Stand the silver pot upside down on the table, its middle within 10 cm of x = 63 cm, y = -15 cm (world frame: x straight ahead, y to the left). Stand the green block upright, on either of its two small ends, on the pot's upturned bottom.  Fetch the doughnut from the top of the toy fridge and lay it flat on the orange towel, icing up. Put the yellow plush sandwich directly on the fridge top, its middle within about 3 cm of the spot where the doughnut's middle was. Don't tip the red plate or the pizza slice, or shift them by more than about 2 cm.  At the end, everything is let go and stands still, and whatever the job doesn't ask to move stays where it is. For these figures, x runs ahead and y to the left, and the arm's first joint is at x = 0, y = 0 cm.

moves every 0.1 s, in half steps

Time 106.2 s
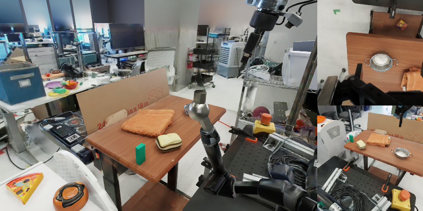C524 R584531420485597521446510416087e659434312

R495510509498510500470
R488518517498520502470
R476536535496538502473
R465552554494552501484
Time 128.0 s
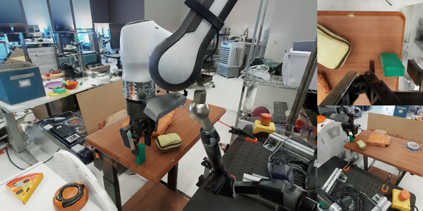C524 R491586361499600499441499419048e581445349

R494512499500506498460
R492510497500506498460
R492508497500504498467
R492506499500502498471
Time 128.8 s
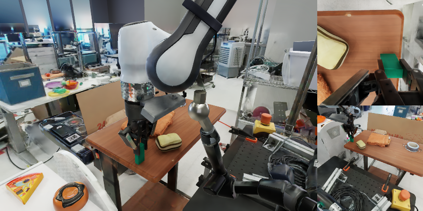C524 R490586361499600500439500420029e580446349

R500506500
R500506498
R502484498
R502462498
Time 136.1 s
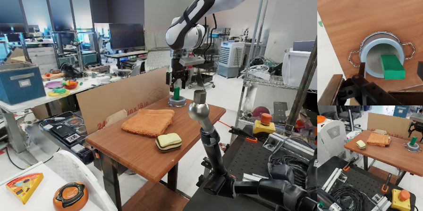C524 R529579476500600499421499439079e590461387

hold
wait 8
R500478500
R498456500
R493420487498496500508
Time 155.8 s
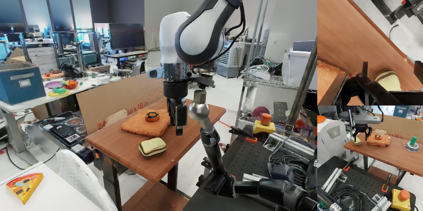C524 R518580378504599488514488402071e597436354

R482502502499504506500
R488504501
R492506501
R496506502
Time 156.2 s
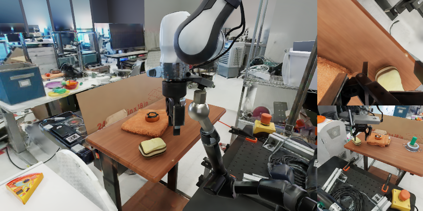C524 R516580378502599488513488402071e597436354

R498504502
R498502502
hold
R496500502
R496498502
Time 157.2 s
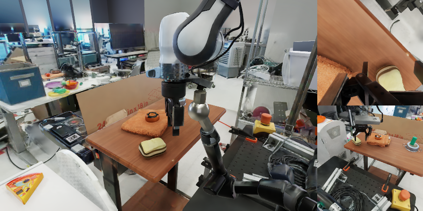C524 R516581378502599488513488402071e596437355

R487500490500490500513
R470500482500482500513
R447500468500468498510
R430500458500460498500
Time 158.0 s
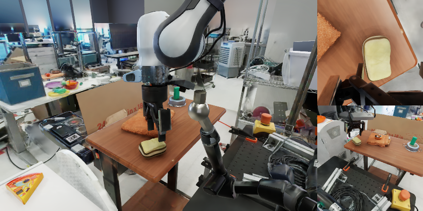C524 R502580369503599488539487409084e589441355

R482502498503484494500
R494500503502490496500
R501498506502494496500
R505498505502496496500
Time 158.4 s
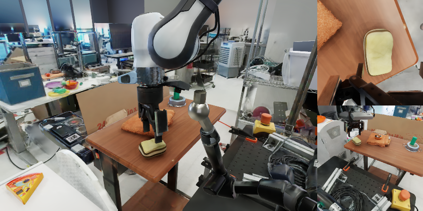C524 R499581368504599487543487411084e587442356

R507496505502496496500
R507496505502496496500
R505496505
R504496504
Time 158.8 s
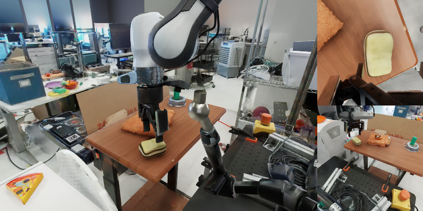C524 R499581368505599488545487412084e587442356

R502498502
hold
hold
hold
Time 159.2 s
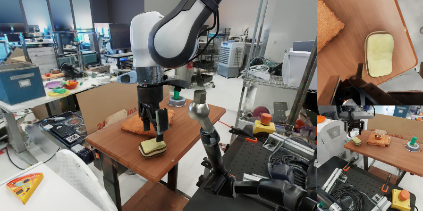C524 R499581369505599488546487412084e587442356

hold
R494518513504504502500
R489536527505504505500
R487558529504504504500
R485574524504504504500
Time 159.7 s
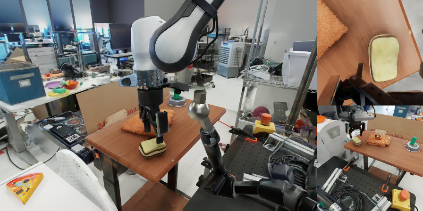C524 R500583371506599490545488411084e586443357

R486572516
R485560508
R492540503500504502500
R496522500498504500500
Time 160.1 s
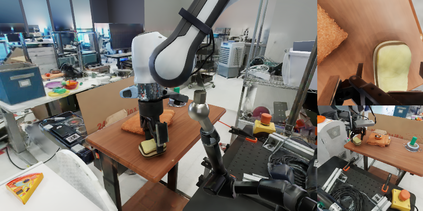C524 R500593372507599489544487411084e581448360

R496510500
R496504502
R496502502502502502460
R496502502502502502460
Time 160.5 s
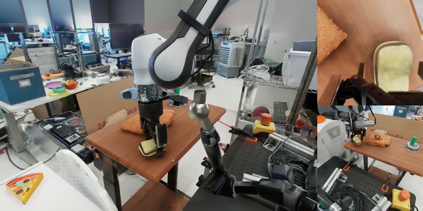C524 R500593371507599489543487411076e581449361

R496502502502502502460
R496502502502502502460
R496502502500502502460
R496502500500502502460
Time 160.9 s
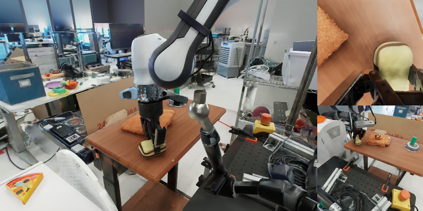C524 R500594372507599489543487411043e581449360

R496502498500502502460
R496502498500502502460
R498502496500500502460
hold
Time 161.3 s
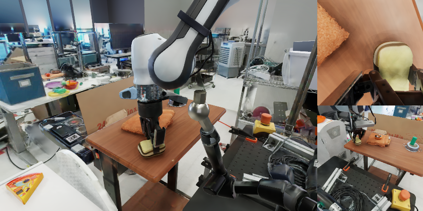C524 R499593372506599489543488410043e580449360

R502502498
R504502498
R504502498
R504486496
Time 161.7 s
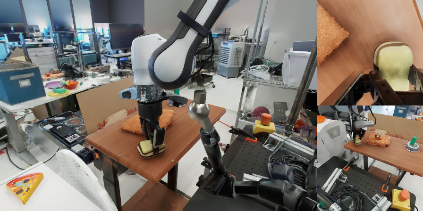C524 R499594372505599489542488410042e581449360

R503468494
R501436490
R501406488
R506386485
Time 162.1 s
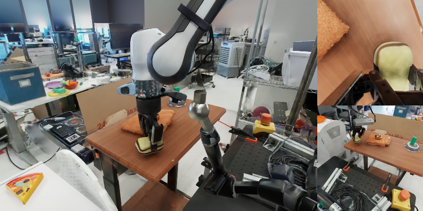C524 R497588371504599489542489410042e582447359

R512380483
R516398486
R520420488
R523448493
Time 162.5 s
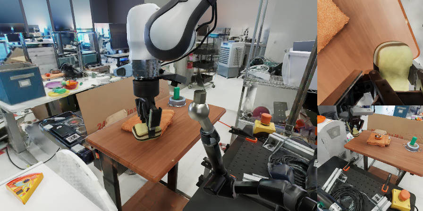C524 R496576370503599490542489410042e588441355

R523468495
R523480497498498496490
R521484496498498496490
R518484498
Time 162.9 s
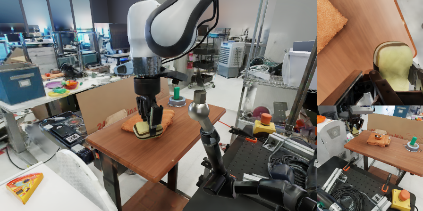C524 R497575369504599489542489410042e589440354

R514482498
R510484499
R506490501
R504498502
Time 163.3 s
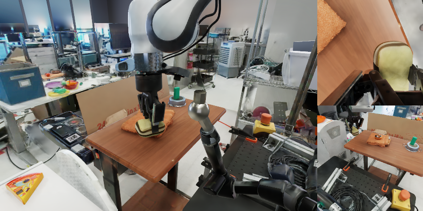C524 R498572369505599489542488410042e591439353

hold
R500504500
R498504500
R496502500
R496502500
R496502500
R496502500
R496502502
R496502502
R496502502
R496502502
R496502502
R496502502
R496502502
R496502502
R496502502
R491490487498498498490
R487476474495494495490
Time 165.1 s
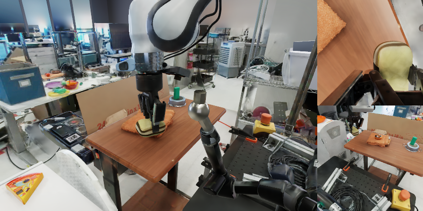C524 R498572368505599489543488410042e591439353

R470452450495488493490
R456432432495482491490
R438420412495476491490
R428414397497472492490
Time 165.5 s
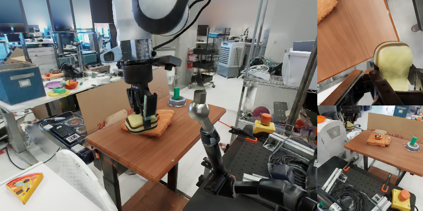C524 R492562358509599487550484415042e590439351

R419426384497472492490
R416440377497472492490
R414462373497474492490
R412478373499478490490
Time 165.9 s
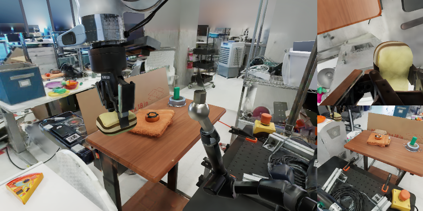C524 R481552340511598485561481423042e585441348

R410494373499480490490
R408504372501482490490
R408510374503484490490
R410514377505486491490
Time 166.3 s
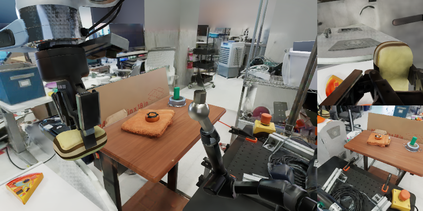C524 R469550318516597483570476432042e574450344

R415536401504490496490
R418558426504494502490
R446580465
R468590494506502501490
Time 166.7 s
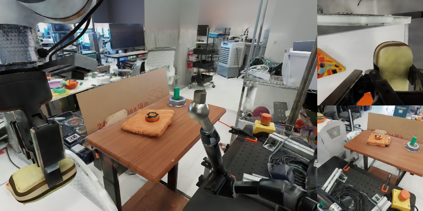C524 R459558303518597481574475438042e562463339

R483586510508504501490
R490578515508504501490
R492558513508504503490
R495544509508502503490
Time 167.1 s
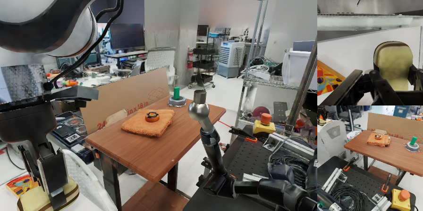C524 R458569304518596480573473437042e559469340

R501526508508502501490
R509514509510500499490
R507508509510500499490
R507504509510500501490
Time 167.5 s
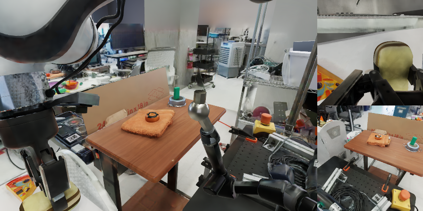C524 R458571304519596480573473437042e559470340

R507504509510500501490
R507504509510500501490
R505504509510500501490
R505504509510500501490
R505502507508500501534
R504500502506502501534
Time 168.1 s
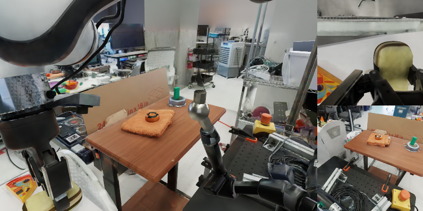C524 R459572305519597482573474437045e559470340

R504500500504502500534
R502498500504502500527
R502496502502502500517
R502496502502500500507
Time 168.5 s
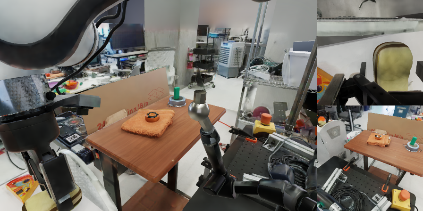C524 R459572304519597484573475436076e559469339

R500496504
hold
hold
hold
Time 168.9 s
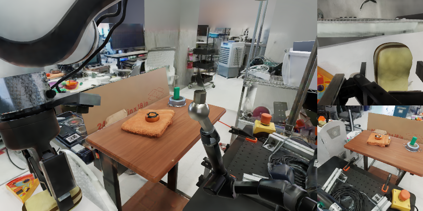C524 R459572305518597484573476436076e559469339

hold
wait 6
R500500500498500500470
R500500500498500500470
R500500500498500500473
